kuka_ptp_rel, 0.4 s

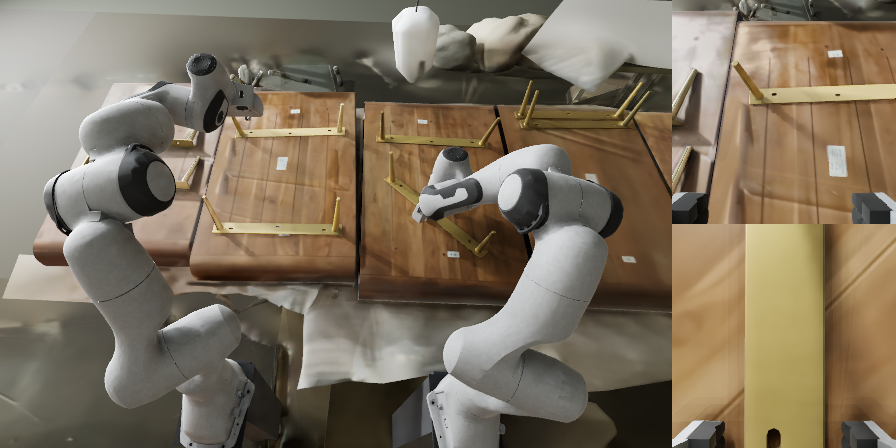R joints -20 41 22 -115 -29 150 23, 589 -285 16, 0 0 -100, 70 -71 0, 59. L joints 36 30 -36 -100 27 145 30, 727 367 272, 38 1 -92, 4 -100 0, 73. Camera -182 4 1112, 54 3 -84, 5 -100 0

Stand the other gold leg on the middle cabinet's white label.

R: PTP_REL {A1 0.23, A2 0.53, A3 -0.37, A4 0.16, A5 -0.24, A6 0.43, A7 0.12}
R: GRIP(60.4)
L: GRIP(73.6)
